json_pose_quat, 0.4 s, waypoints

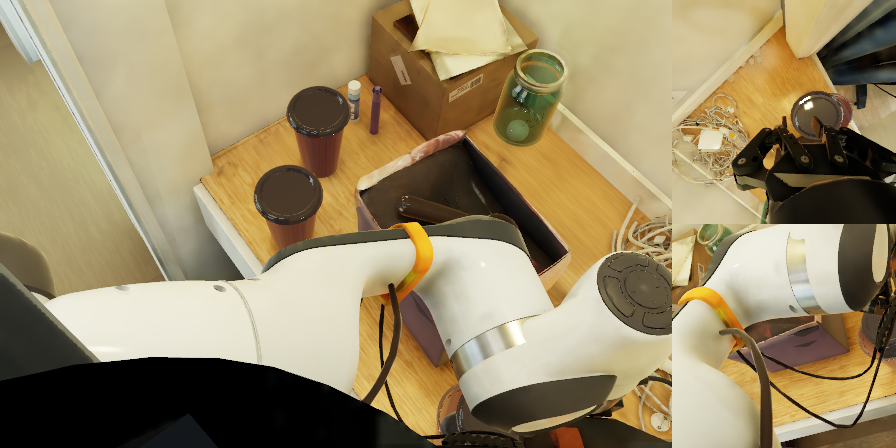R 706 -96 193, 5 -4 -100, -96 28 -6, 48. Camera 428 -200 958, 13 48 -87, 96 -27 0
{"arm": {"position": [0.706, -0.096, 0.193], "rotation": [0.006, -0.599, 0.800, -0.031], "gripper": 0.048}}

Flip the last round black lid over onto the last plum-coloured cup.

{"arm": {"position": [0.703, -0.091, 0.194], "rotation": [0.008, -0.605, 0.796, -0.014]}}
